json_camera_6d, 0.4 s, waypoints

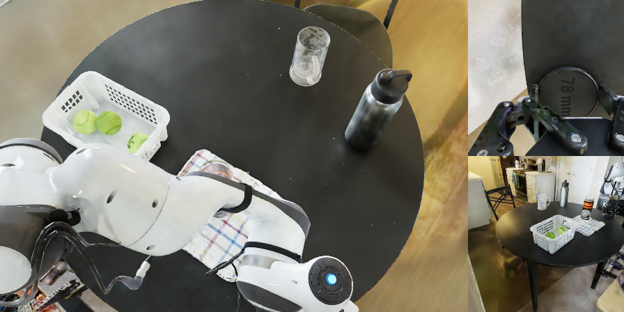R 137 340 884, -2 46 89, -18 -88 45, 78. Camera 950, 0 -45 -89
{"arm": {"position": [0.137, 0.340, 0.884], "rotation": [-0.984, 0.149, -0.100, -0.178, -0.876, 0.448], "gripper": 0.078}}

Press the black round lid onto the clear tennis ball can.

{"arm": {"position": [0.142, 0.340, 0.886], "rotation": [-0.984, 0.161, -0.077, -0.178, -0.877, 0.446], "gripper": 0.039}}
